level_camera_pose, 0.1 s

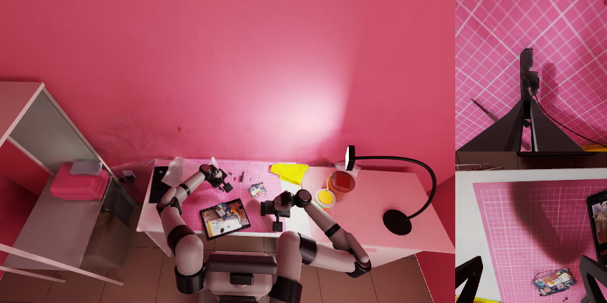R 221 1137 415, -2 100 3, -100 -2 5, 89. L -59 1244 630, 0 100 0, -73 0 -68, 7. Camera 1275, 0 82 57, 100 0 0
R555784354498600503400498505089 L485811408500600500427500432007

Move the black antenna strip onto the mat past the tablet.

L485813408500600501427501432002
